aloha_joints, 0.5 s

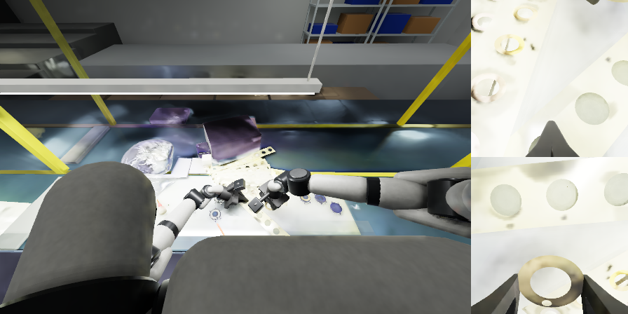R joints -35 41 -73 -106 -43 24 -66, 398 -80 63, 0 -1 -100, 80 59 0, 40. L joints 0 23 -21 -79 -13 -14 -64, 441 16 16, -1 -85 -53, -100 2 0, 0. Torso joints 706. Base. Camera 63 59 685, 70 1 -72, 0 -100 -1
[0.007, 0.400, -0.374, -1.372, -0.225, -0.244, -1.126, 0.00, -0.605, 0.714, -1.274, -1.845, -0.743, 0.422, -1.154, 0.45, 0.706, 0.000, 0.000, 0.000]

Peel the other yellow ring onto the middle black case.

[0.008, 0.530, -0.417, -1.574, -0.156, -0.138, -1.167, 0.29, -0.555, 0.808, -1.184, -1.877, -0.628, 0.579, -1.102, 0.40, 0.706, 0.000, 0.000, 0.000]
